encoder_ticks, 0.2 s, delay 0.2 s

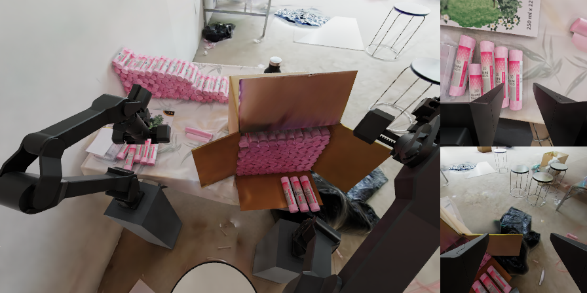R joints -27 43 73 -65 1 1, 181 -381 332, 72 -39 -57, -48 -88 0, 86. L joints -1 59 39 -55 -5 -17, 194 297 80, 26 8 -96, 29 -96 0, 40. Camera -155 -71 653, 56 15 -81, 26 -97 0
1738,2538,2882,1309,2058,2058,86,2039,2717,2489,1422,1995,1856,40

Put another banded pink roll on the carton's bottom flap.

1738,2538,2882,1309,2058,2058,86,2013,2763,2397,1556,1988,1827,40
